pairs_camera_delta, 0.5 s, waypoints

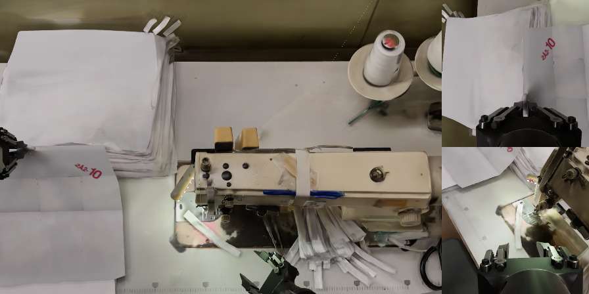R 55 218 1218, -40 -23 89, 53 -85 2, 50. L -374 3 1257, 20 -9 98, 1 100 9, 9. Camera 1335, 0 -33 -94

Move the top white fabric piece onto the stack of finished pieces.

R: position x=+0 y=+0 z=+0 grip=+1 | L: position x=+43 y=-110 z=+7 rotation rx=+12.7 ry=+0.3 rz=+0.1 grip=-9
